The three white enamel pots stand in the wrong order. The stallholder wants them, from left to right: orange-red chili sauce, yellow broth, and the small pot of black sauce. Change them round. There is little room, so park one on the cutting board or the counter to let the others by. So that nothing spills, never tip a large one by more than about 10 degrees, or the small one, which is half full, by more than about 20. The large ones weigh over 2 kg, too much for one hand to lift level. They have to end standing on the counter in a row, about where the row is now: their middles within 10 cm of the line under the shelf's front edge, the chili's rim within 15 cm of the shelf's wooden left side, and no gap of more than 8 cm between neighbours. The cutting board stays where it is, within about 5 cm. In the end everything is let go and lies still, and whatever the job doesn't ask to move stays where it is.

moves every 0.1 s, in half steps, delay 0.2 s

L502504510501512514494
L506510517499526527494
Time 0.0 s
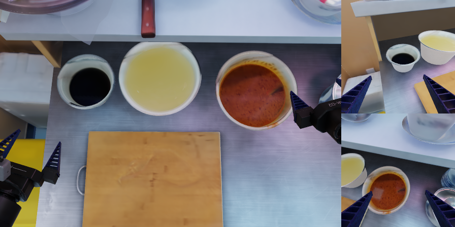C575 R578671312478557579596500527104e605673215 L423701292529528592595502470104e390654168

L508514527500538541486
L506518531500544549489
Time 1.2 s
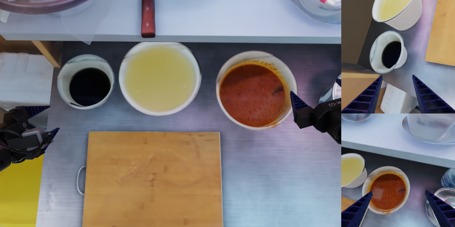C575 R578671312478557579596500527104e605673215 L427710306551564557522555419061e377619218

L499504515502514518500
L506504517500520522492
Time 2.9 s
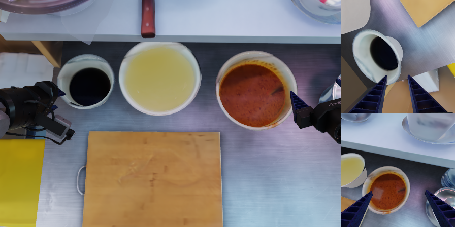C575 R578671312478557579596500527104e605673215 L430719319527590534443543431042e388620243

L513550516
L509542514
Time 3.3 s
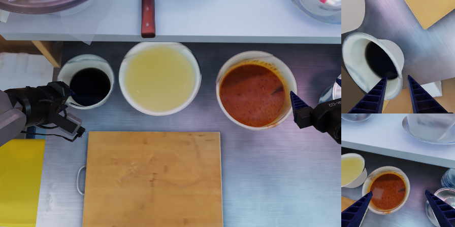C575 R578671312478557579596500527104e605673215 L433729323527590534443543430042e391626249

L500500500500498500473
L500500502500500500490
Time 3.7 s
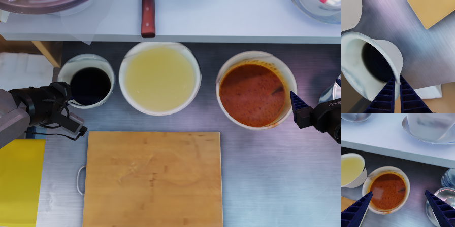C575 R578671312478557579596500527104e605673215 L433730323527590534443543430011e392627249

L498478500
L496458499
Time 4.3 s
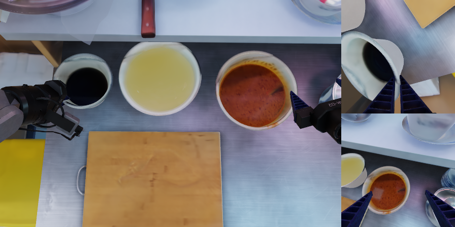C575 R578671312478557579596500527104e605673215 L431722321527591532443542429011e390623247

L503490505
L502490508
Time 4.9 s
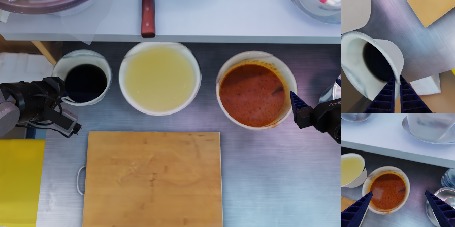C575 R578671312478557579596500527104e605673215 L432719322527590533443543430011e389622246

hold
hold
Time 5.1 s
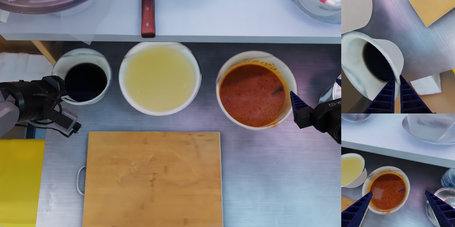C575 R578671312478557579596500527104e605673215 L432719323527590533443543430011e389622246

L500500469500504500490
L500498441500508500490
L508502409500514500490
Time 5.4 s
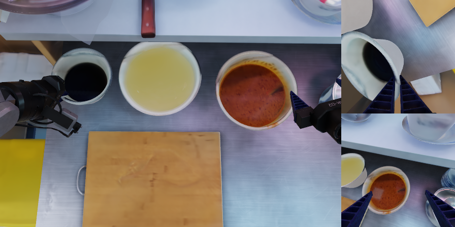C575 R578671312478557579596500527104e605673215 L432719321527590534442543431011e388621244

L517500394500516500490
L536502385498518498490
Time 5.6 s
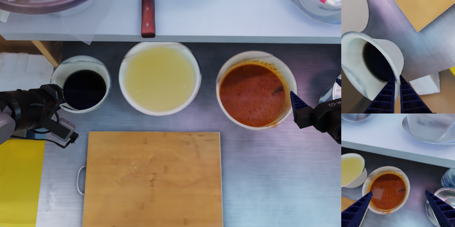C575 R578671312478557579596500527104e605673215 L431719313528590533439543434011e385619239

L551502388498520498490
L573500395498520498490
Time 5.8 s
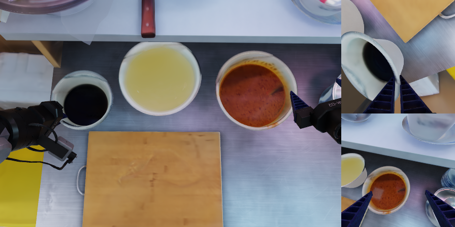C575 R578671312478557579596500527104e605673215 L434719301530590531435543437011e383617234

L584500401500518498490
L597500413500520498490
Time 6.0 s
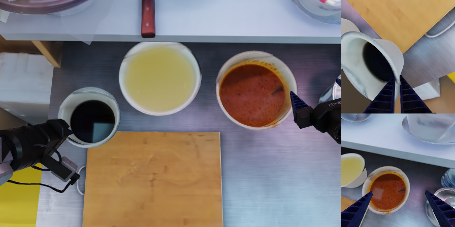C575 R578671312478557579596500527104e605673215 L440719291532590529431543442011e382616231

L603502424498520498490
L616500438498522498490e519550551
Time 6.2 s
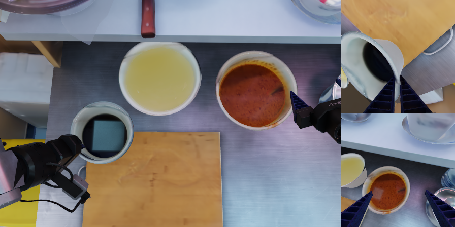C575 R578671312478557579596500527104e605673215 L449719282533590527428543446011e382617232

L617500445498520498490e529564563
L621498455500518498490
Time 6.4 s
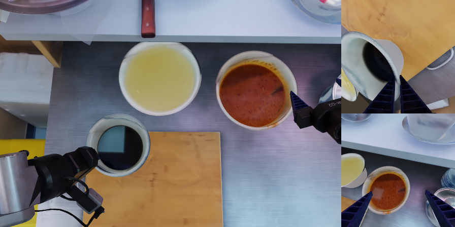C575 R578671312478557579596500527104e605673215 L461719276535591524424542451011e384621238

L622498459500520498490
L623496463502522498490
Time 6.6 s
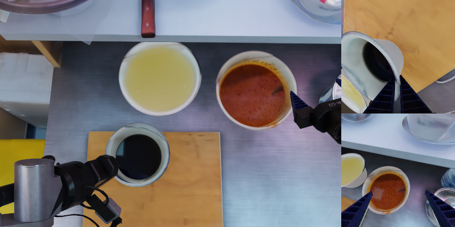C575 R578671312478557579596500527104e605673215 L473719271536591521421542455011e389628245

L622498467502520500490e592572573
L620498469502518500490e603572563
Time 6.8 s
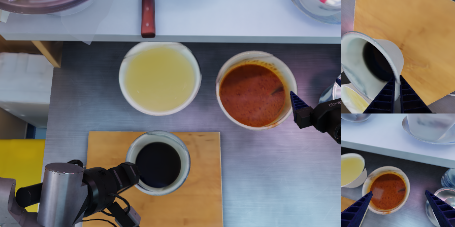C575 R578671312478557579596500527104e605673215 L486719267539590518418543461011e397635254

L622498469500518498490
L621498471500518498490
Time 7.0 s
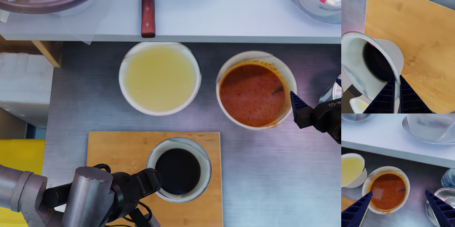C575 R578671312478557579596500527104e605673215 L498719264540590516416543467011e408641261

L620498476500518500490
L616502476500518500490
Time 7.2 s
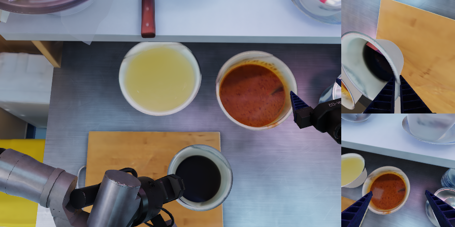C575 R578671312478557579596500527104e605673215 L511719261541590513414543472011e420646266

L614506479502516500490e612526510
L606514478502514500490e604526499
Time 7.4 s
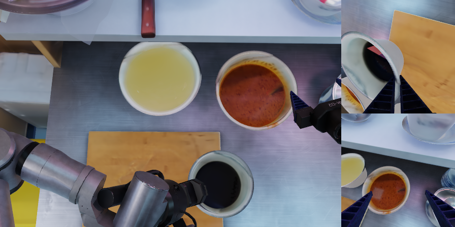C575 R578671312478557579596500527104e605673215 L523719258542590510412543478011e432648269

L600520478500514500490
L586526482500512500490
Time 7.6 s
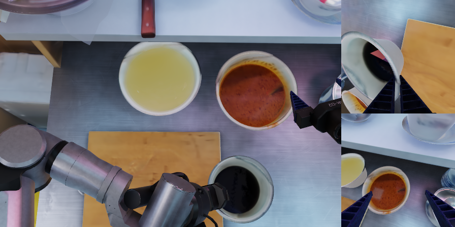C575 R578671312478557579596500527104e605673215 L534720255543590508412543483011e443651270

L574530485500510500490
L553532489500508502490
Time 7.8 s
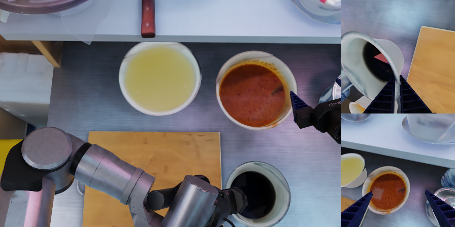C575 R578671312478557579596500527104e605673215 L544723253543590506411544487011e452652269

L539530492
L522524496
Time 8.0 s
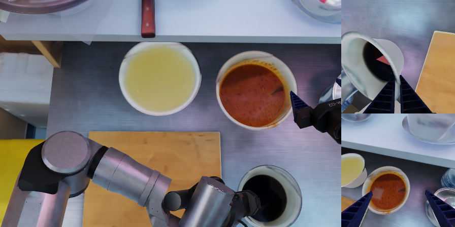C575 R578671312478557579596500527104e605673215 L550726252543590505410543490011e458654267

L509518496
L502512498502502500526
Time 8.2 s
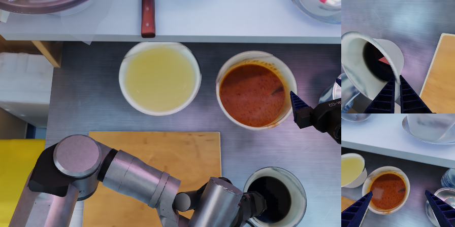C575 R578671312478557579596500527104e605673215 L552728252543590505410543490011e460655266

L499508496500502500526
L497506495500502500519
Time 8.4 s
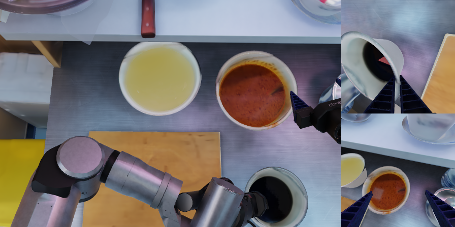C575 R578671312478557579596500527104e605673215 L553729252543590505410544491017e461655266

L495506495
L495506495
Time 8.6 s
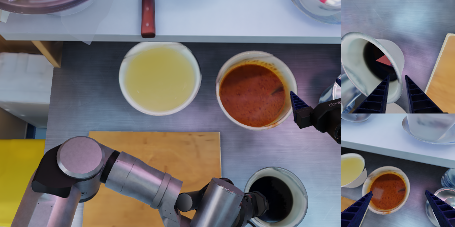C575 R578671312478557579596500527104e605673215 L553729252544590505411544491035e461656266

L495506495
L497504496
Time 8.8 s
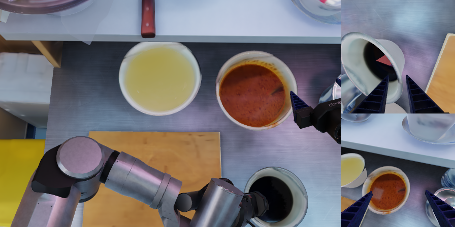C575 R578671312478557579596500527104e605673215 L553729252544590505411544491035e460656266

L497502496
hold
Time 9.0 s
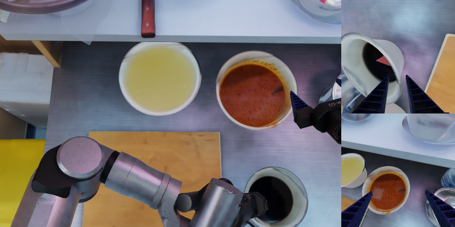C575 R578671312478557579596500527104e605673215 L553729252544590505411544491035e460656266

hold
hold
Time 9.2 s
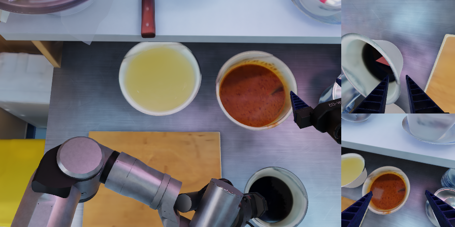C575 R578671312478557579596500527104e605673215 L553729252543590505410544491035e460656266

hold
R502506502509488486500 L494488499
R503512504517474472500 L487474498
R504520501525464460487 L482456502
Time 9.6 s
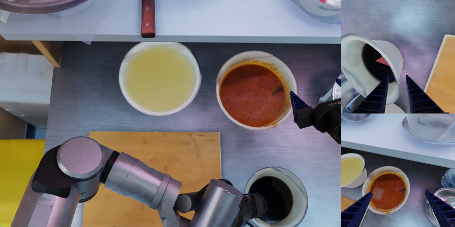C575 R578671313477555580595494531104e605673214 L552729251543590505410543492035e460655266

R507522503529458453487 L478448502
R509528502530456449484 L477450517502500502500
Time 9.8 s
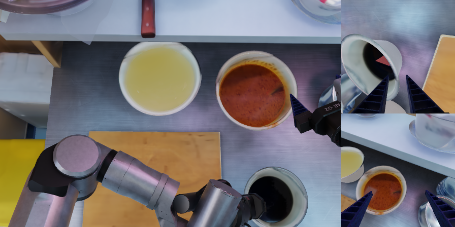C575 R578672313474551582587476542098e605675209 L550725251543590505410543491035e458653267

R511530504534456446490 L475454530
R511534502534456446486 L477462558507502503500
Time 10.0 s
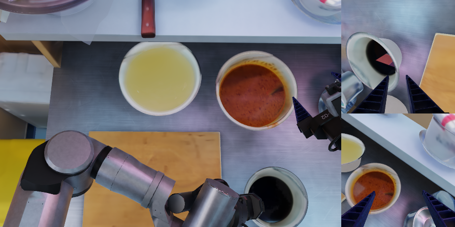C575 R579674314469547583572454552088e604676203 L548720252542590505410543491035e456650269

R509536502534458444490 L477472578511502506500
R511536504533460442485e647174462 L479480598511500506500
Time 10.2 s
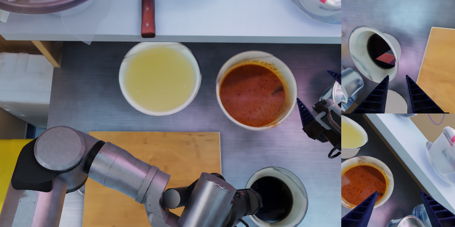C575 R579677314464542583550433555079e606673196 L545716257541591506409542494035e454647270

R508552498537452429489e617154525 L481482606511500506500
R505570493538442417482e566224564 L480484612514498507496
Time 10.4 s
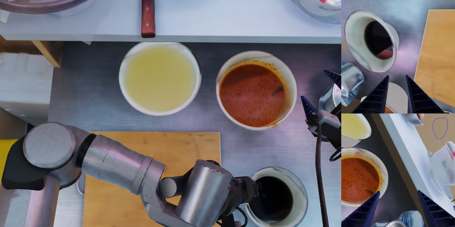C575 R581676316463538585536422550070e614660192 L543714266539592509408540497035e451644271

R497580486538432406487e532310577 L480484610514500507495
R500586482531428402479e510380578 L478484611514500507500
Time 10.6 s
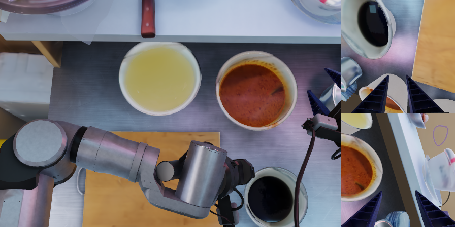C575 R582680319460536585505409541056e622636195 L540713280536592515407536500033e449641272

R513578485520440410485e500444561 L478482613513498505500
R521562502507454425482 L480482610511500506500
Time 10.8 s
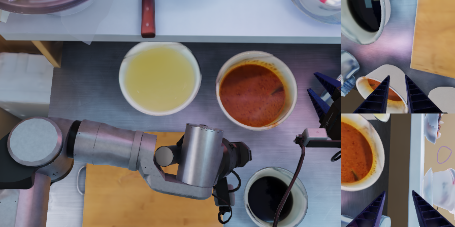C575 R581687317454540579472409530046e623628200 L538712288534592518406534502031e449639272

R518554511496458431489 L478484611512500508500
R511542512489464447493 L479484608513498505500
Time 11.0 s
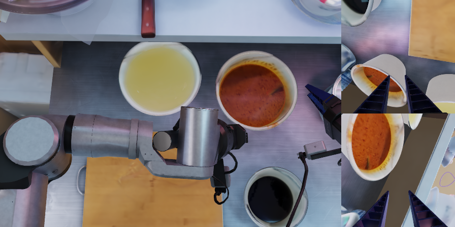C575 R583694316453550573445419520034e623623207 L536710299532592522405531504031e449637272

R520536510485470456500e486474554 L490490561507498503500
R523538512481468455500e485482556 L489490557507500503500
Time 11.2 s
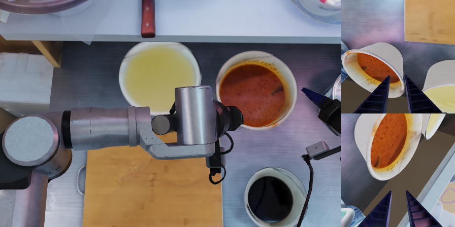C575 R583698317454559566431429515029e622620212 L534709310529592526404529506031e450636272

R525530511482476463500 L496492540
R520534510477476466500e483500557 L491490547504498501500
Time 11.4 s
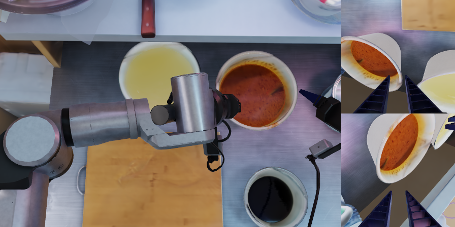C575 R585702317456568558421439512028e621619217 L533709315528592528404527507031e450636272

R517532513472476471500 L491490555507500503500
R508518511483486485500 L494490540
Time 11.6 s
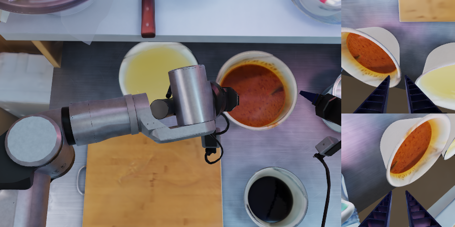C575 R587706318461579548413451509028e619619223 L532708319527592529404526508031e451635272

R506500509 L500494512
L502496502
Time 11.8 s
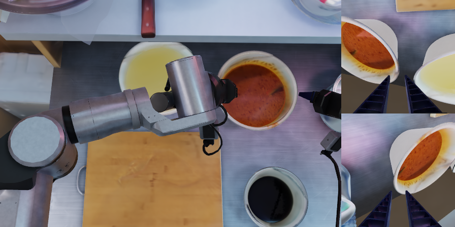C575 R588708319463584539410457507028e617619227 L530707324526591531404525507031e452635272

L500496502
L500496502
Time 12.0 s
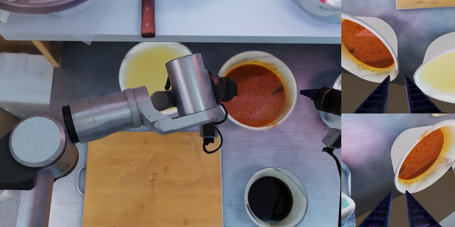C575 R588708319463584539410457507028e617619227 L531707324526591531404525507031e452635272

L500498502
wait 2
R495514505 L507514505
R490528510 L514530509
R487542515 L517548511
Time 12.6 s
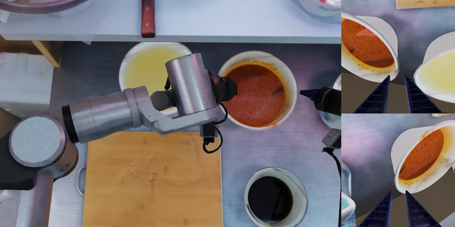C575 R588709320463584539410457507028e617620228 L531707324527591532404526507031e453636272

R486548519 L513554516
R487542517 L511548512
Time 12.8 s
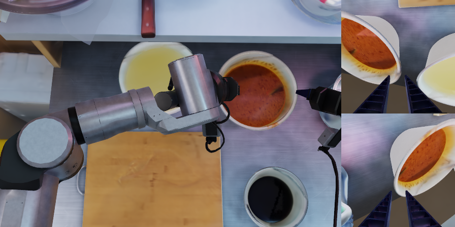C575 R586713321463584539410457507028e616622231 L534712325527591532404526508031e456638271

R491534514 L506540511
R498518509502500498473 L504522507498500502469
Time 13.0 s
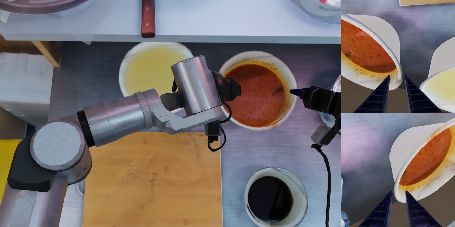C575 R584717323463584539410457507028e615625233 L535717327527591531404526508031e459641270

R500506502500500500473 L498510502498500502469
R500500500500502500486 L502502500500500500483
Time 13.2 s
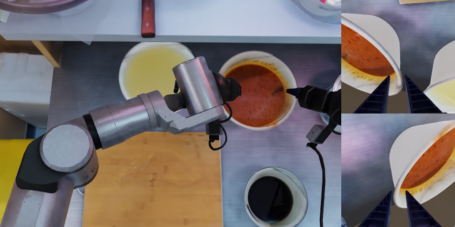C575 R584720324464584539409458507014e614627235 L535719328526591531403525508017e461642270

R498498500500500500489 L506500499500500498489
R498498500500498500489 L505500497500500498489
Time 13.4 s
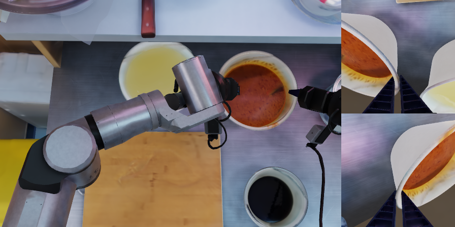C575 R584720324464585539410458508012e614627235 L535720328526592531403525507012e462642270

R498498500500500500489 L505500497502500498489
R498492500 L506494499
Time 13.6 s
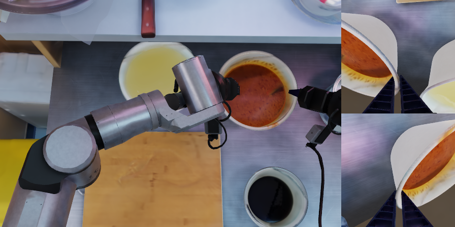C575 R584720324464585539410458507012e614627235 L535720328526592531403525507012e461642270

R498486500 L504488497
R496478503 L504478499
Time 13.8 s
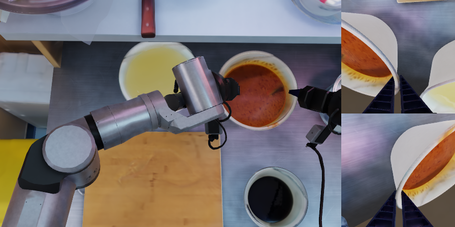C575 R584720324464585539410458508012e614627235 L535720328526591531403525507012e461642270

R495470507 L503470504
R497466513 L504466507
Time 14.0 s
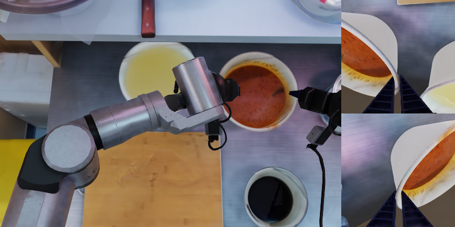C575 R584719322464585538410458508012e614626234 L535719327526592530403525507012e461642270

R496468511 L504470507
R498478509 L505478505
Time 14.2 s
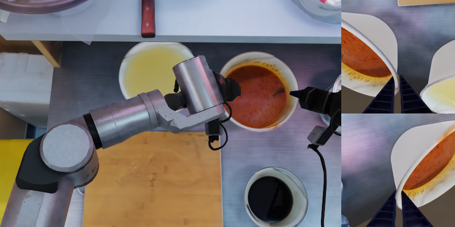C575 R584717323464585538410458508012e615625234 L535717327526592531403525507012e461641270

R498484511 L505484505
R496486511 L503486505
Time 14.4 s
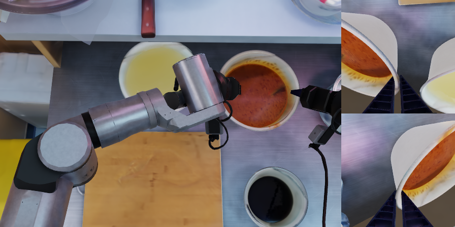C575 R584716322464585538409458508012e615624234 L535716327526592530403525507012e460640270

R496486511 L503486505
R496486511 L504488507
